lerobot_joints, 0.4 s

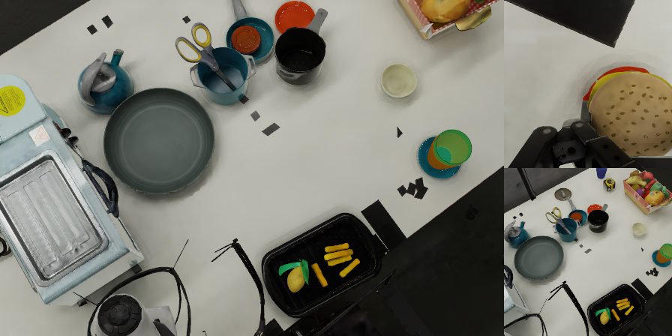R joints -11 14 31 -148 20 158 65, 387 192 30, -12 24 -97, 89 45 0, 65. Camera 315 -61 1281, 19 -14 -97, -60 -80 0
{"j1.pos": -10.6, "j2.pos": 14.4, "j3.pos": 31.0, "j4.pos": -147.9, "j5.pos": 20.2, "j6.pos": 157.8, "j7.pos": 64.8, "grip.pos": 74}

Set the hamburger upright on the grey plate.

{"j1.pos": -15.8, "j2.pos": -4.0, "j3.pos": 30.8, "j4.pos": -151.6, "j5.pos": 28.6, "j6.pos": 142.8, "j7.pos": 57.9, "grip.pos": 29}
